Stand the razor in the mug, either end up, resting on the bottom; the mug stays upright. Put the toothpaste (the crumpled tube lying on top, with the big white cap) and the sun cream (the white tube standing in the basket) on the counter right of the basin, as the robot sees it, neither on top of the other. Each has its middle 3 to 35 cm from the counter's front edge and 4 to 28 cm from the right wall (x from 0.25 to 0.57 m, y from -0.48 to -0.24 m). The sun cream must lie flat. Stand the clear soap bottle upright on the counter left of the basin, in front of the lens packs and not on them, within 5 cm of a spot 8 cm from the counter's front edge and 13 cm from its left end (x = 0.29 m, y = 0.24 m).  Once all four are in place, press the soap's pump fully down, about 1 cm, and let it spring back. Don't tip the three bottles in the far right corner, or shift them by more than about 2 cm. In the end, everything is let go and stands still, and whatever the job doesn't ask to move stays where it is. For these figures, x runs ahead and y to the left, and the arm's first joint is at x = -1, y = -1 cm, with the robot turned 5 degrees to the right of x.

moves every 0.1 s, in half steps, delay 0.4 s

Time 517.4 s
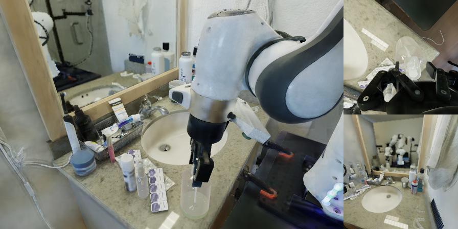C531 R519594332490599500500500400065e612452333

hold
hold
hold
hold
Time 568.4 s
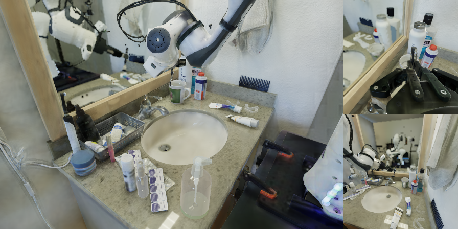C531 R505568468511547588599500488013e581465366

hold
R505500513
R508500529
R515500561
R519504590
R523506612
R524508624
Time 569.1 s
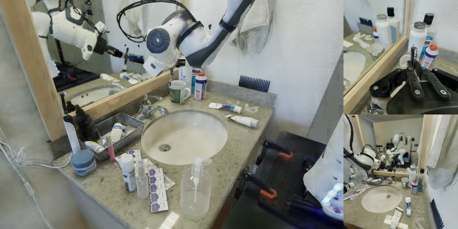C531 R506568469511547588599499487013e580466367

R522508628
R518508625
R510524605
R506542586
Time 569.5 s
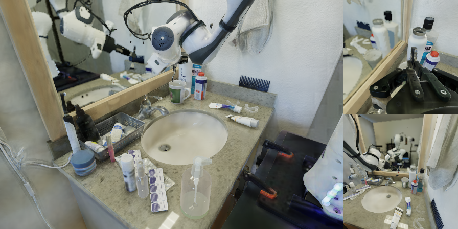C531 R510567483512546588599501486013e580468371

R498564553
R493578529
R490584513
R491584504
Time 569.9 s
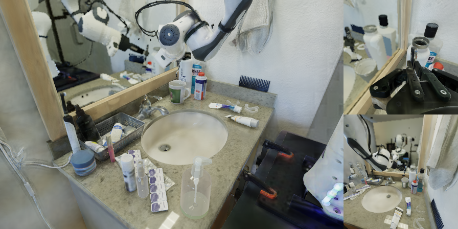C531 R514569500512546588599501486013e578473378

R493578503
R492572501
R492562501
R492554501
